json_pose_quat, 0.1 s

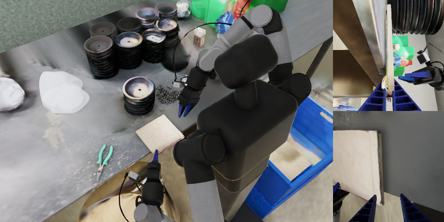R 279 34 56, -2 50 -86, 2 -86 -50, 37. L 216 231 6, 80 -60 0, 0 0 100, 10. Camera -265 529 987, 51 -38 -78, -60 -80 0
{"right": {"position": [0.279, 0.034, 0.056], "rotation": [0.261, -0.965, -0.012, 0.005], "gripper": 0.037}, "left": {"position": [0.216, 0.231, 0.006], "rotation": [0.632, 0.632, 0.317, 0.317], "gripper": 0.010}}

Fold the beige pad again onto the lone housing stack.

{"right": {"gripper": 0.038}, "left": {"gripper": 0.000}}
